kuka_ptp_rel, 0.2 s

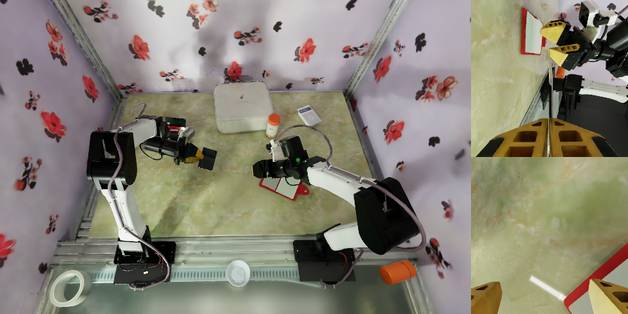R joints 24 82 40 -12 -23 18, 281 -107 74, 32 58 -75, 32 -81 -49, 64. L joints -5 117 77 -75 74 24, 304 121 136, -18 -95 -26, -3 -26 97, 1. Camera -113 -2 851, 50 -1 -86, -1 -100 0

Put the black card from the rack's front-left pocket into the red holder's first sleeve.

R: PTP_REL {A1 -0.10, A2 0.31, A3 -0.54, A4 2.24, A5 -2.30, A6 -6.45}
R: GRIP(68.1)
L: PTP_REL {A1 -2.61, A2 -2.71, A3 -3.60, A4 10.59, A5 0.62, A6 -9.74}
L: GRIP(0.4)
